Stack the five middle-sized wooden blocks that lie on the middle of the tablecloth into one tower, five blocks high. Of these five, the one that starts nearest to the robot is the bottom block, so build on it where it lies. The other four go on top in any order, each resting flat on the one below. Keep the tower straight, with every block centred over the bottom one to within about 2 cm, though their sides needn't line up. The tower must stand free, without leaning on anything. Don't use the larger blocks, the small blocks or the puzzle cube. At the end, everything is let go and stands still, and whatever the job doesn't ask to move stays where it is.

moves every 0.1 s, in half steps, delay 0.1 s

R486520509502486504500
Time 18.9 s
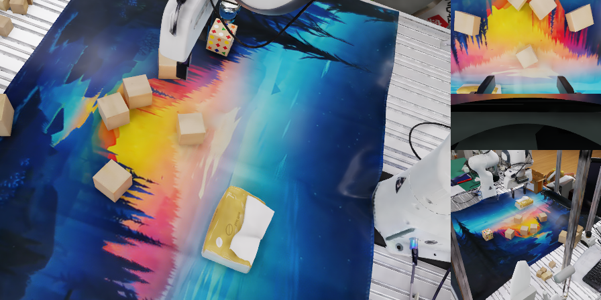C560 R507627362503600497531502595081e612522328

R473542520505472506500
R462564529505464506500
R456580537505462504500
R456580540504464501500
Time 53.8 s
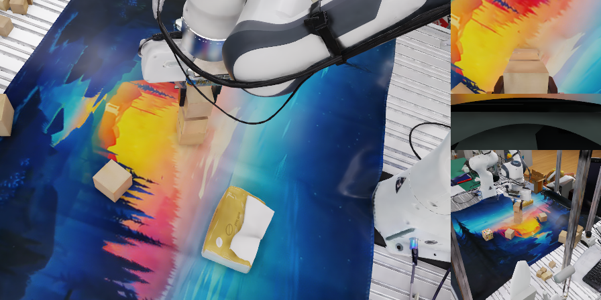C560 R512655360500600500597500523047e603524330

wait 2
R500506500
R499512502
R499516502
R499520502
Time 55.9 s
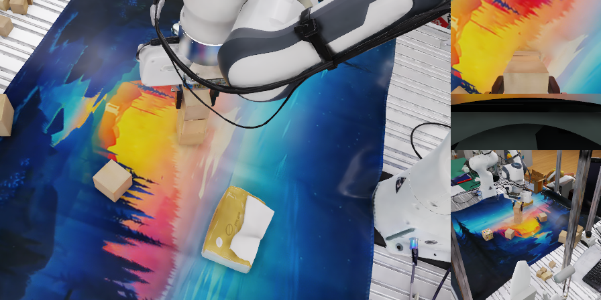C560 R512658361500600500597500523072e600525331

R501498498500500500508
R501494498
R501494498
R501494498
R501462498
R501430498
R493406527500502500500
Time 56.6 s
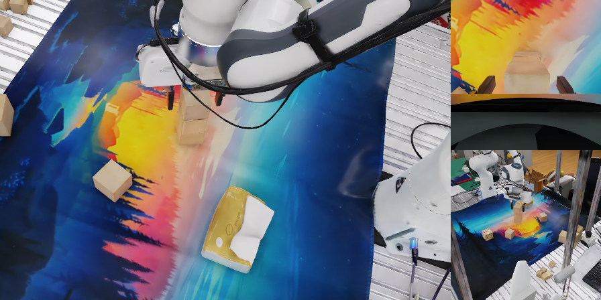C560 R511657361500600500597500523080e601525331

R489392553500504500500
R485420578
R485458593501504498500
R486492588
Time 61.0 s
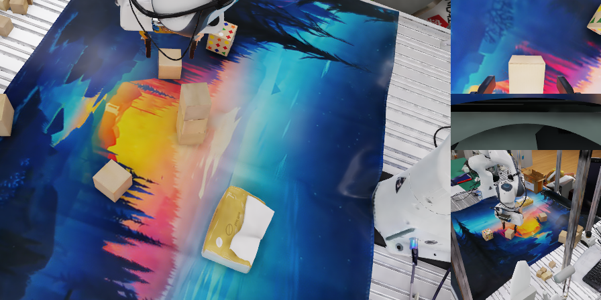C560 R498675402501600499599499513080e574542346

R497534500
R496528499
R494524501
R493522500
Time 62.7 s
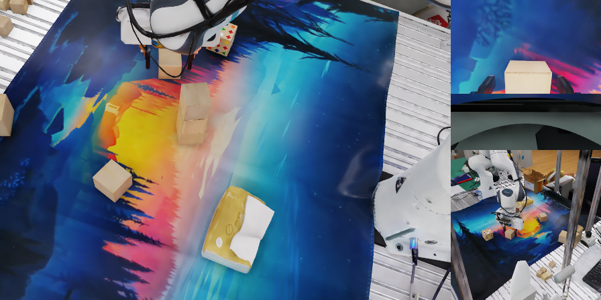C560 R498682402500600500599500513080e571546348

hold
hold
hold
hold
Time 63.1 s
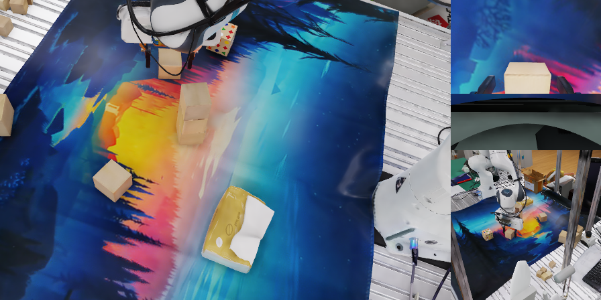C560 R498682402500600500599500512080e571546348

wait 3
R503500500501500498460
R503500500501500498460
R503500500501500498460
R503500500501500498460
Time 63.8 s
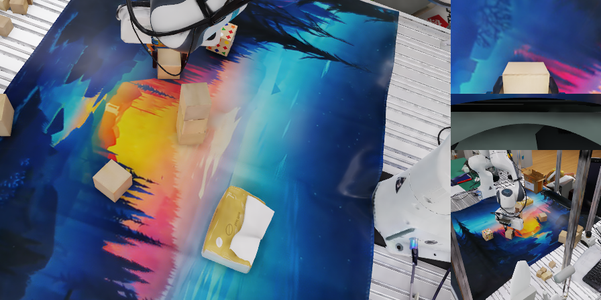C560 R498682402500600500599500512049e571546348

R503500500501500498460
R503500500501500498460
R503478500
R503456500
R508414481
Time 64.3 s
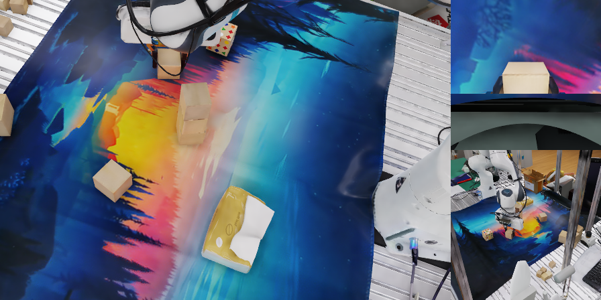C560 R498682402500600500599500513049e572545347

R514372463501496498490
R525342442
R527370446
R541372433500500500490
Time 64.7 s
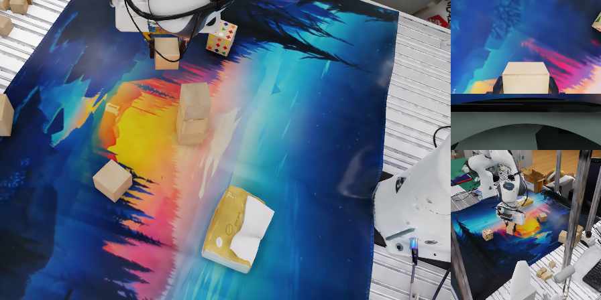C560 R496666398500600500599500516049e577539344

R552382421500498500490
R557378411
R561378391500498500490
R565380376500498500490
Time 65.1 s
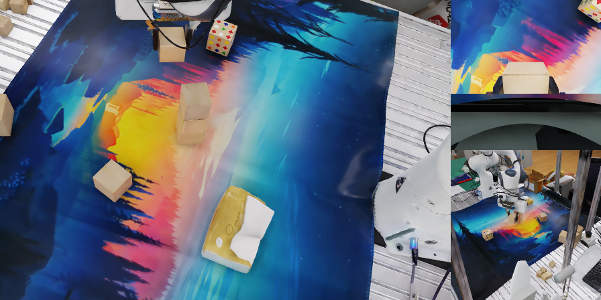C560 R499651388501600500598499519049e589531338

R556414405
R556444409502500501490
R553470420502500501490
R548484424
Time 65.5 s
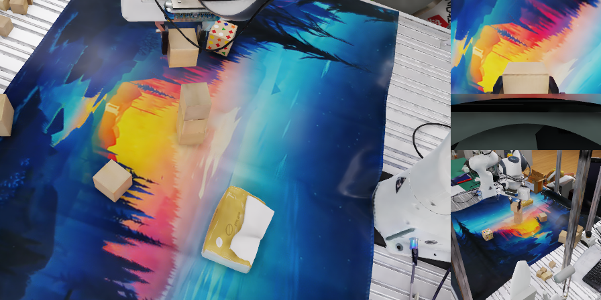C560 R505641375501600499598499521049e601525333

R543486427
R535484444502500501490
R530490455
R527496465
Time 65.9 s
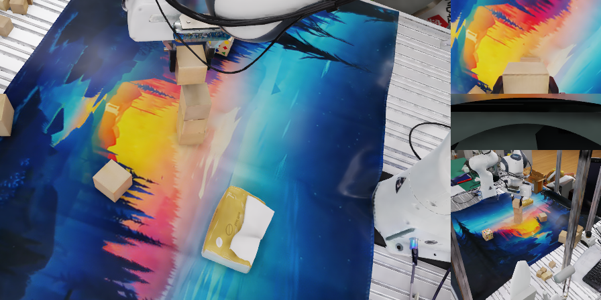C560 R508641367502600499597498522049e605524331

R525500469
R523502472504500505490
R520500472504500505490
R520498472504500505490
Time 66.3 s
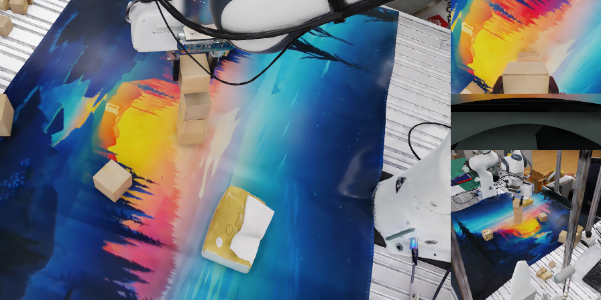C560 R509643364503600499597498523049e606524330

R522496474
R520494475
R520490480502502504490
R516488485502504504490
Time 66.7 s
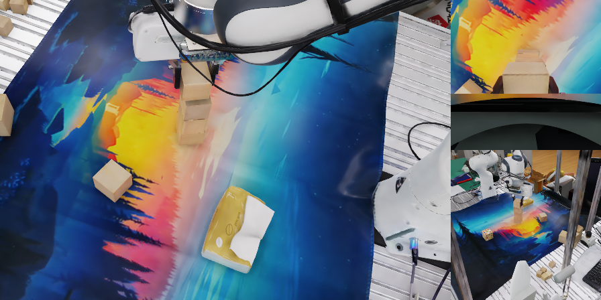C560 R510645362503600499597498524049e606523330

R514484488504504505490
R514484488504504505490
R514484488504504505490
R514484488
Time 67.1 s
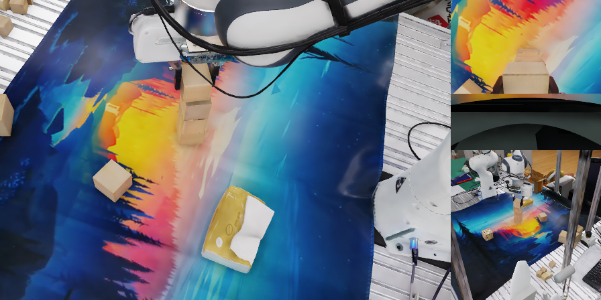C560 R510645362502600499597498523049e607523330

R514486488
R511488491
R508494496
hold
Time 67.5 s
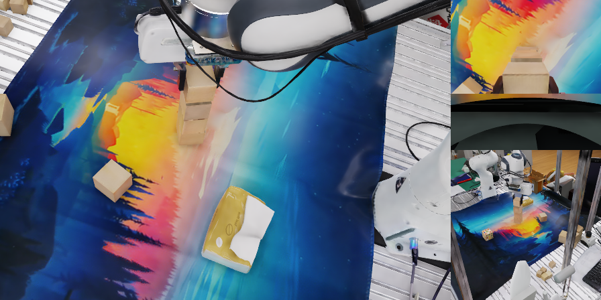C560 R512643360500600500598500522049e611523329

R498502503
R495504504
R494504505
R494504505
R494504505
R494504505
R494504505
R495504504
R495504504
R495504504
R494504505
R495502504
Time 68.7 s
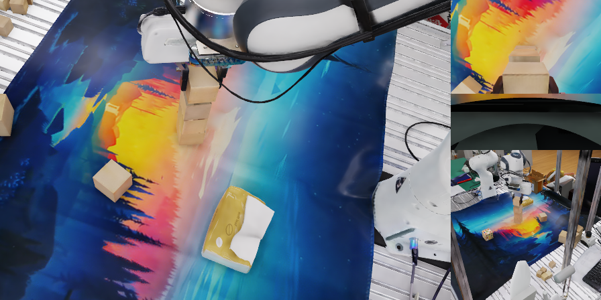C560 R512643360500600501598500522049e611522329

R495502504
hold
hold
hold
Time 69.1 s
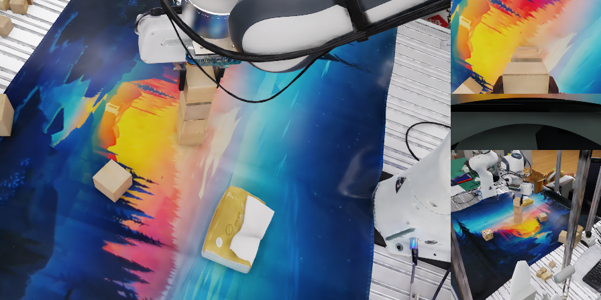C560 R511643361501600501598499522049e610523329

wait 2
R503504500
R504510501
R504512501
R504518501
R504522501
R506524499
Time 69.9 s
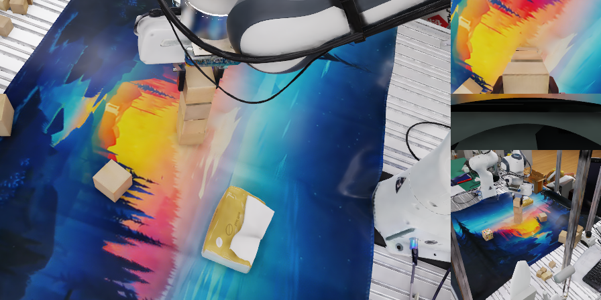C560 R511645361501600501598499522049e609523329

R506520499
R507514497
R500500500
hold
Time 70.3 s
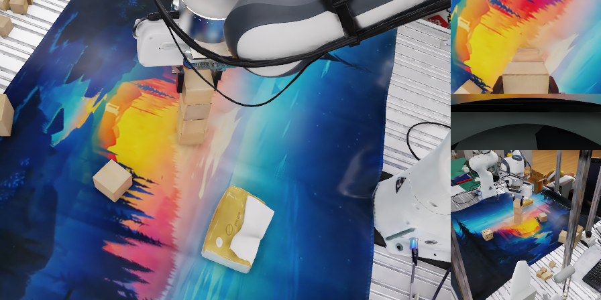C560 R511646361501600501598499522049e608523329

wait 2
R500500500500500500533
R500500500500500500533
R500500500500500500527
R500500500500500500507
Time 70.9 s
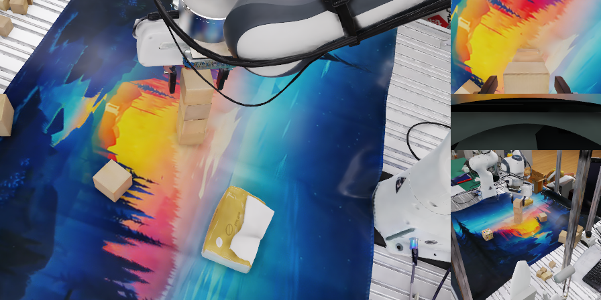C560 R511646361501600501598499522080e608523329

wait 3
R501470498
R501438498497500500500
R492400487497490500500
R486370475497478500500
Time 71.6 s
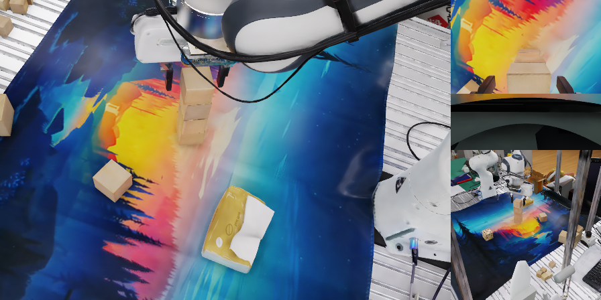C560 R509639362501600501597499523080e610523329

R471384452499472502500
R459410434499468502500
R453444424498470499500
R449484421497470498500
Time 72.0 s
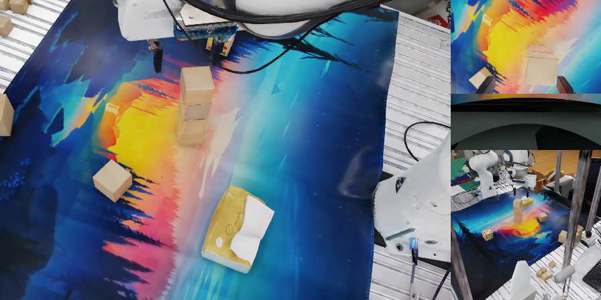C560 R503627356499600501594500534080e612522328

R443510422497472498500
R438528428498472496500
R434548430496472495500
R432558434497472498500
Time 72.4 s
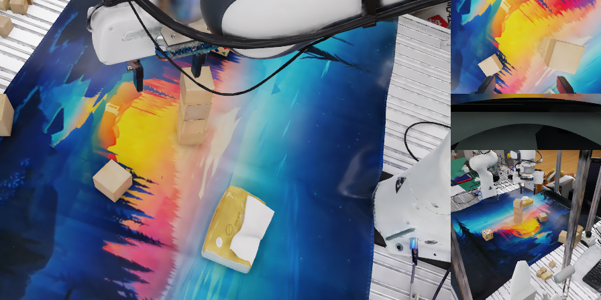C560 R496628346500600502589499546080e607523327

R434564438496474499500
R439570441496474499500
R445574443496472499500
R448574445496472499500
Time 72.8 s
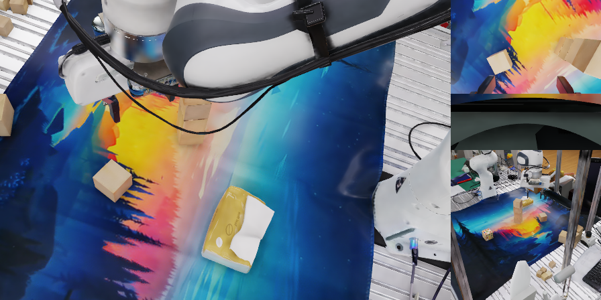C560 R488638339500600502583499556080e597526326

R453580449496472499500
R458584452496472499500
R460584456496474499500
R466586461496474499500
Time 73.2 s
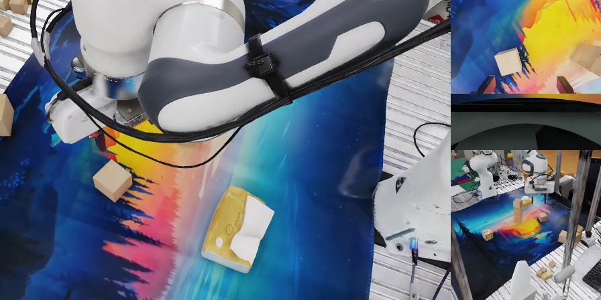C560 R482652333500600502574499567080e586531326

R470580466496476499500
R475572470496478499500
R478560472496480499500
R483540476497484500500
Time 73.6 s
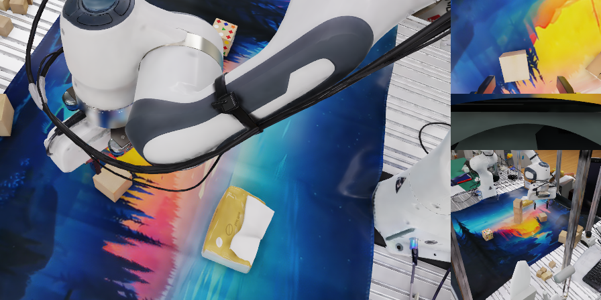C560 R480662331501600501568498573080e579535326

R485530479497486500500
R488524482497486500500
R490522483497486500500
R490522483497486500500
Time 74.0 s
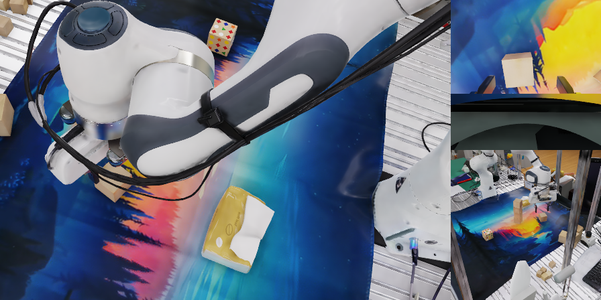C560 R479667330501600501563499577080e575538326

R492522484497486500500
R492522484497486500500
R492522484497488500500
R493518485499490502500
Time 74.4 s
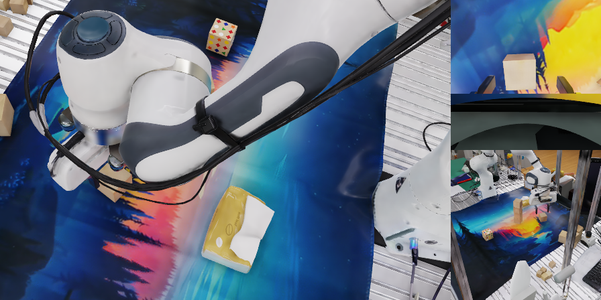C560 R478670330501600501560499580080e574539326

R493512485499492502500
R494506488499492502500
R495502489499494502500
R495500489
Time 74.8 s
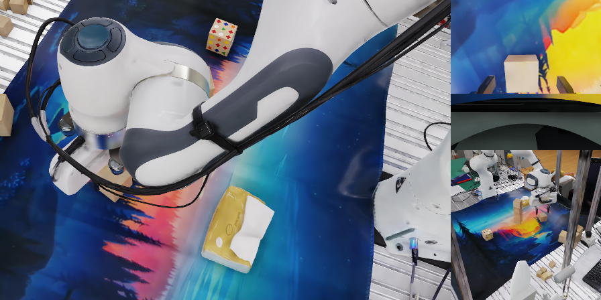C560 R478671329500600501559499581080e573539326

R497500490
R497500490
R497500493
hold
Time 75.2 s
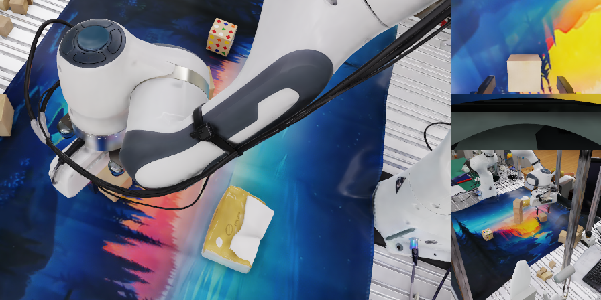C560 R477671328500600500557500582080e573539326

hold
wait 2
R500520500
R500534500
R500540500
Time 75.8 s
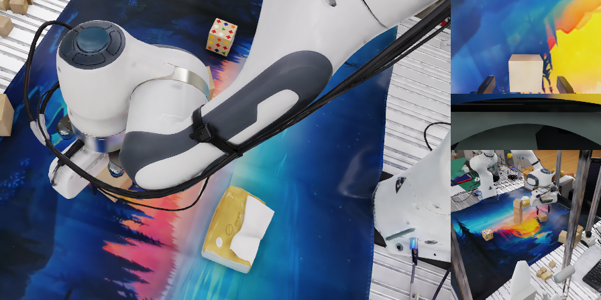C560 R477672328500600500557500582080e572540326

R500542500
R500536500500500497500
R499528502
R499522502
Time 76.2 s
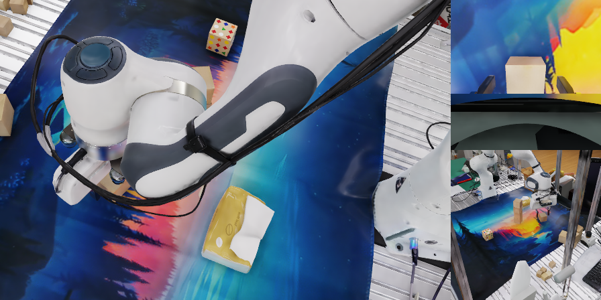C560 R478679328501600500557500582080e569543326

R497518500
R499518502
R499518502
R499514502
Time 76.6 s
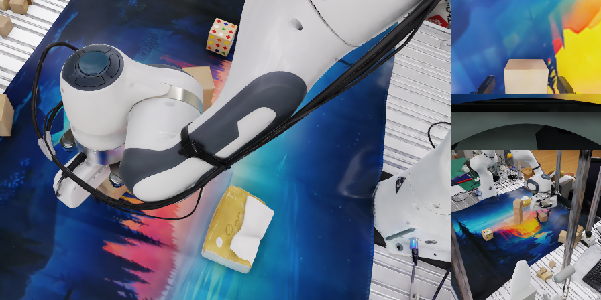C560 R477681328501600500557500582080e567544326

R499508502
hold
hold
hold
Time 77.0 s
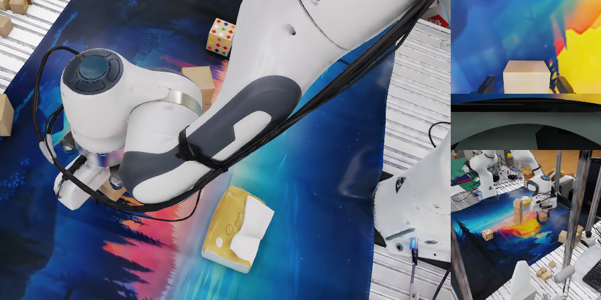C560 R477683328501600500557500582080e566545326

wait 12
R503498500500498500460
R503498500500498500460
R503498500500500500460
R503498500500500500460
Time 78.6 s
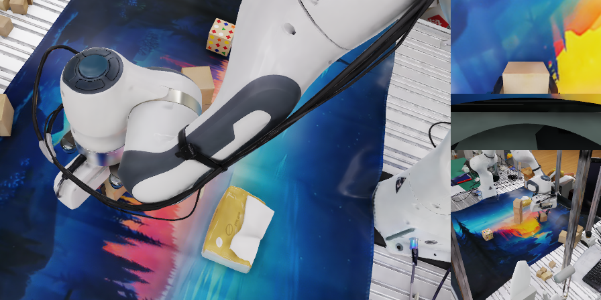C560 R477683328501600500557500582048e566545326

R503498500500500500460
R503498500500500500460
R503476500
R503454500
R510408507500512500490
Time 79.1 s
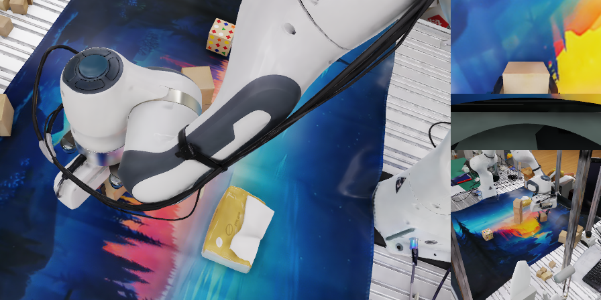C560 R477681328500600500557500582048e569543326

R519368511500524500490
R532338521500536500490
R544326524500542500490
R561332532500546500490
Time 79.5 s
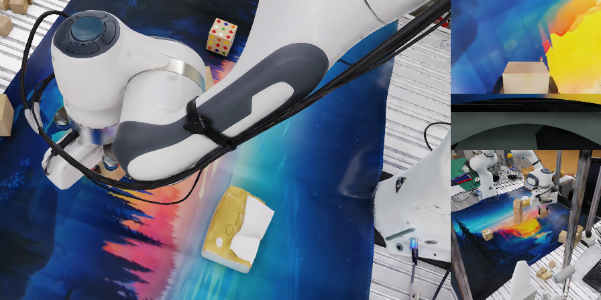C560 R477663331500600500566500575048e576537326

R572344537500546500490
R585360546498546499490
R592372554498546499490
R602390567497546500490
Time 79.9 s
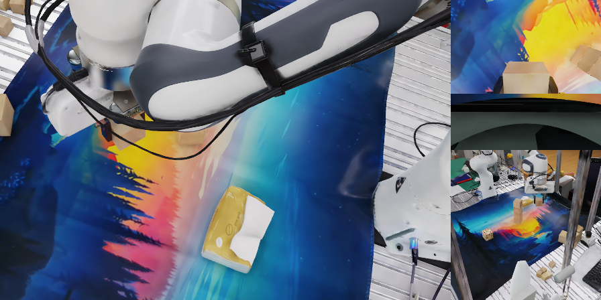C560 R487639340501600501581499558048e595527327

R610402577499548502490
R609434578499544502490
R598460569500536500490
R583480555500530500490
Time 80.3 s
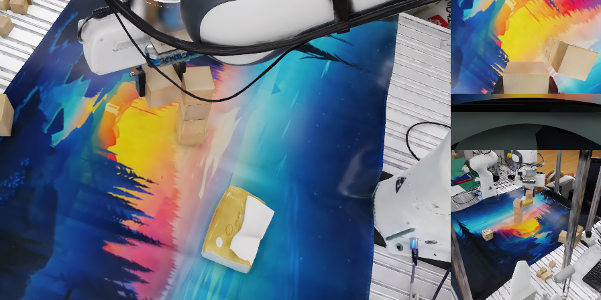C560 R499629351500600499590500544048e607523327

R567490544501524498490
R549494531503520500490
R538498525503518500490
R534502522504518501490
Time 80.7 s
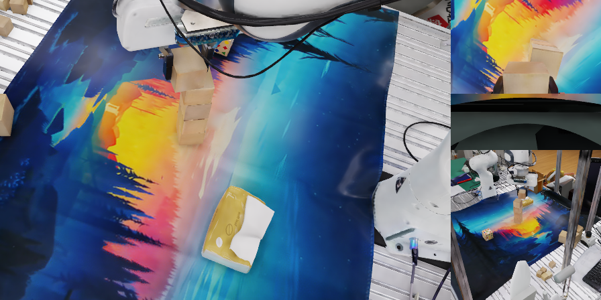C560 R506629356501600498593500536048e613522328

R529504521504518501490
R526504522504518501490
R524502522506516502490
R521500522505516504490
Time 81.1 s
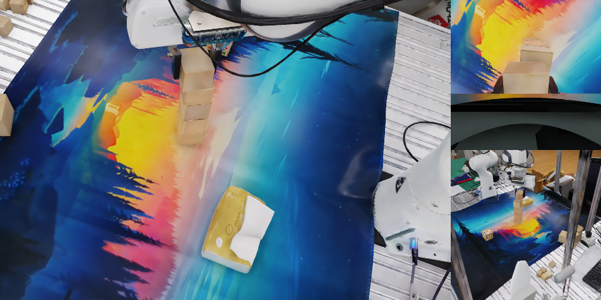C560 R509631358502600498596499529048e614522328

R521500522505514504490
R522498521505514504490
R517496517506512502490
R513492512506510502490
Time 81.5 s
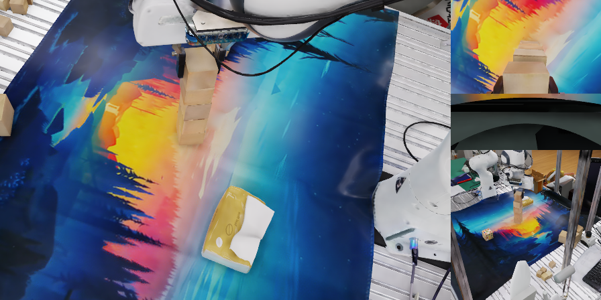C560 R511633359502600497597499526048e614522328

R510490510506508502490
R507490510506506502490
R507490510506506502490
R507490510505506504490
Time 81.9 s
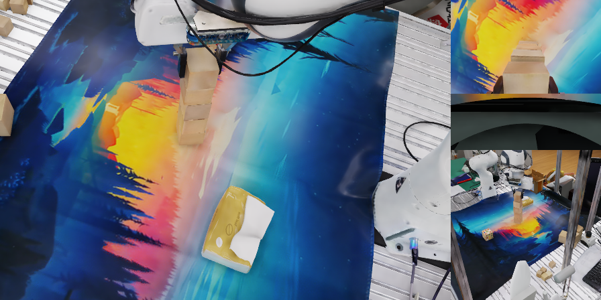C560 R511633359502600498597499525048e615522328

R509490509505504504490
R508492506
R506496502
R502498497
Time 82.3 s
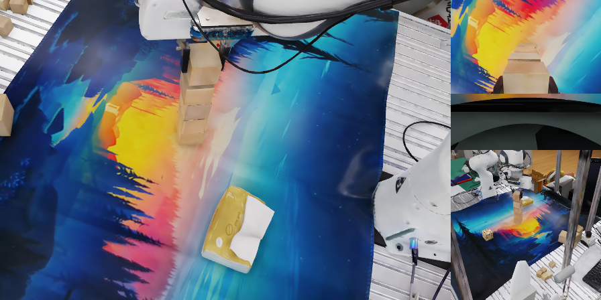C560 R512631361500600500597500523048e617522328

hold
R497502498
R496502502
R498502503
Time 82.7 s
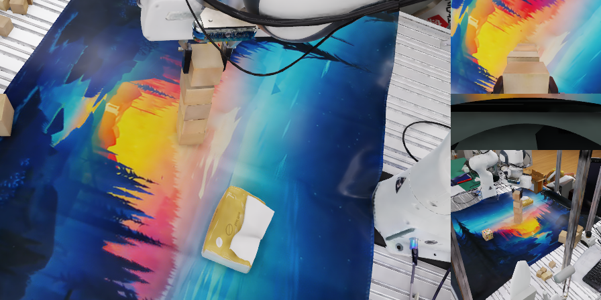C560 R512631360500600500597500523048e618522328

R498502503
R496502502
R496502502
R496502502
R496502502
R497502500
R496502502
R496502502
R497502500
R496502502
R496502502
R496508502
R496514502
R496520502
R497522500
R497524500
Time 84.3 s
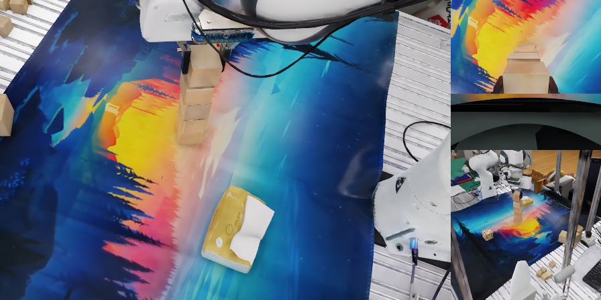C560 R512633361500600500597500523048e616522328

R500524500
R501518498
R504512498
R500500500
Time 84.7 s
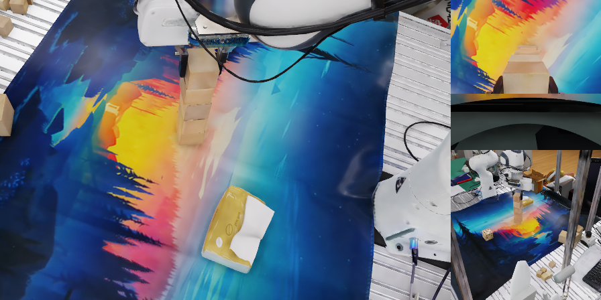C560 R511635361500600500597500523048e615522328

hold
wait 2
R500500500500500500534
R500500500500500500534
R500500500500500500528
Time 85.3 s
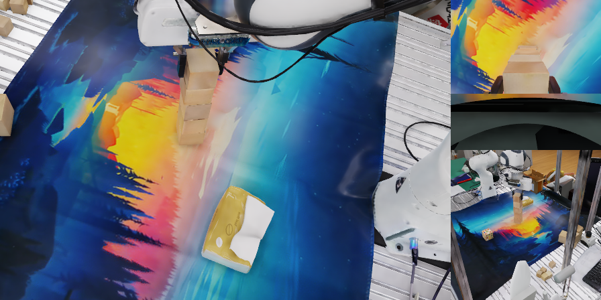C560 R511635361500600500597500523077e615522328

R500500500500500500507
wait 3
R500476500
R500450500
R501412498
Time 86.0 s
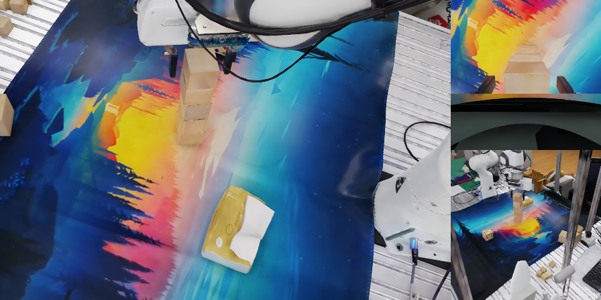C560 R510633361500600500597500523080e616522328

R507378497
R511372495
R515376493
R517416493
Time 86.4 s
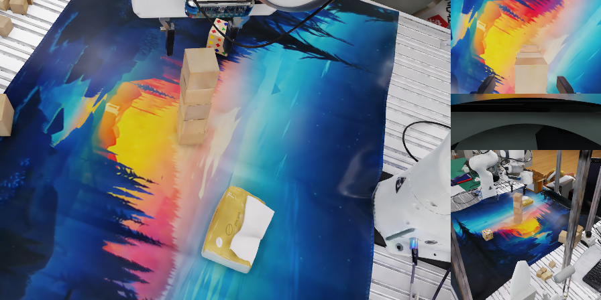C560 R509618362500600500597500523080e619522327

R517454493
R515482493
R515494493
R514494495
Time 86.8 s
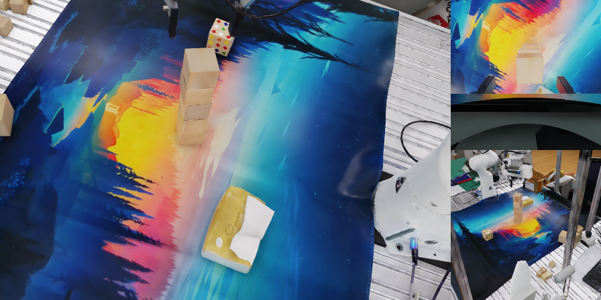C560 R510613362499600500597501523080e622521327

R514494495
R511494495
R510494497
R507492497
